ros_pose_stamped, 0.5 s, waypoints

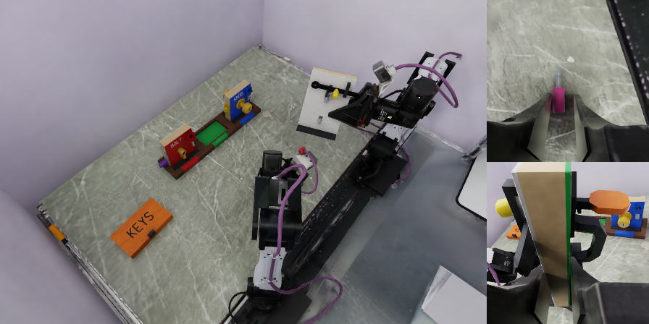R 143 -138 322, 92 39 3, 38 -88 -29, 20. L 153 -63 27, -20 -84 -50, -97 24 -1, 28. Camera -47 446 939, 36 -41 -84, -75 -67 0
right_pose: {position: {x: 0.1429, y: -0.1377, z: 0.3221}, orientation: {x: -0.697, y: -0.035, z: -0.673, w: 0.245}}
right_gripper: {position: 0.0200}
left_pose: {position: {x: 0.1527, y: -0.0630, z: 0.0274}, orientation: {x: 0.534, y: -0.683, z: 0.310, w: 0.390}}
left_gripper: {position: 0.0279}

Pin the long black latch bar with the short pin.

right_pose: {position: {x: 0.1429, y: -0.1376, z: 0.3220}, orientation: {x: -0.697, y: -0.035, z: -0.673, w: 0.245}}
right_gripper: {position: 0.0000}
left_pose: {position: {x: 0.1556, y: -0.0673, z: 0.0182}, orientation: {x: 0.549, y: -0.675, z: 0.314, w: 0.381}}
left_gripper: {position: 0.0276}
